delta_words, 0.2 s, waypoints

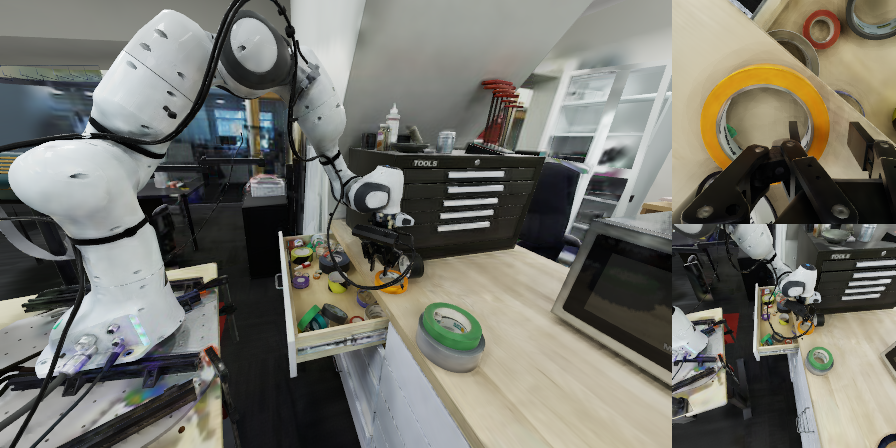R 157 419 666, -1 100 0, -81 0 58, 39. Camera 457, 1 36 93, 100 -3 0

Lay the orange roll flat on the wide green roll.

R right 6 down 16 away 1 tipaway 0 open 1
